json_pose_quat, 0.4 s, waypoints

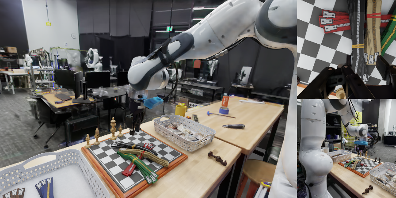R 551 105 121, -2 6 -100, -37 93 6, 42. Camera 58 498 443, 70 -67 -24, -68 -73 6
{"arm": {"position": [0.551, 0.105, 0.121], "rotation": [0.006, 0.188, -0.982, -0.031], "gripper": 0.042}}

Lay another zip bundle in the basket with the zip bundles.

{"arm": {"position": [0.561, 0.107, 0.048], "rotation": [0.013, 0.209, -0.976, -0.061]}}
